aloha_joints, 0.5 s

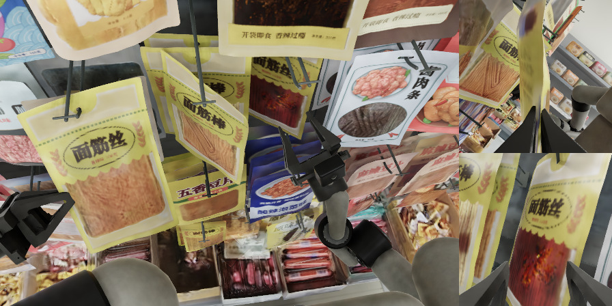R joints 37 45 -14 -149 -9 -14 16, 370 -96 1106, 88 31 36, 23 -94 26, 51. L joints -43 108 -80 -112 103 -13 -96, 271 268 1170, 26 -93 25, -77 -4 63, 4. Camera 19 85 1689, 48 -9 -87, -18 -98 0
[-0.751, 1.888, -1.392, -1.960, 1.797, -0.227, -1.679, 0.04, 0.652, 0.793, -0.236, -2.609, -0.153, -0.245, 0.272, 0.57]

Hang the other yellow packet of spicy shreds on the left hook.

[-0.703, 1.758, -1.331, -1.840, 1.778, -0.474, -1.696, 0.00, 0.647, 0.610, -0.248, -2.540, -0.149, -0.243, 0.268, 0.58]
